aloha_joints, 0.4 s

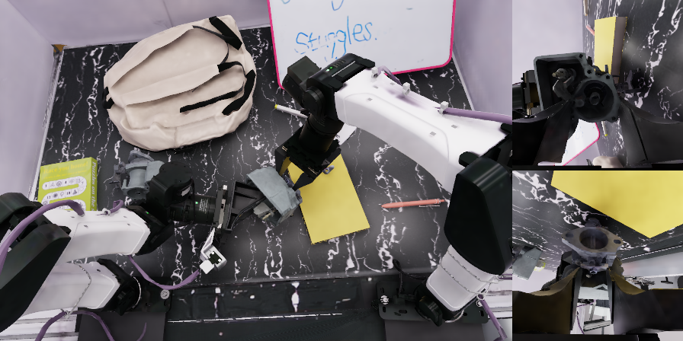R joints 36 108 85 -68 -19 77, 224 -36 114, -21 24 -95, -65 -75 -4, 37. L joints -35 88 14 43 57 109, 181 30 82, -9 -96 -27, -10 28 -95, 62. Camera 9 -19 717, 36 8 -93, 2 -100 -8
[-0.606, 1.538, 0.236, 0.744, 1.003, 1.911, 0.72, 0.636, 1.887, 1.477, -1.193, -0.336, 1.342, 0.43]

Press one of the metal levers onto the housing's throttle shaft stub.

[-0.600, 1.535, 0.242, 0.719, 1.003, 1.913, 0.25, 0.648, 1.931, 1.431, -1.169, -0.287, 1.382, 0.00]
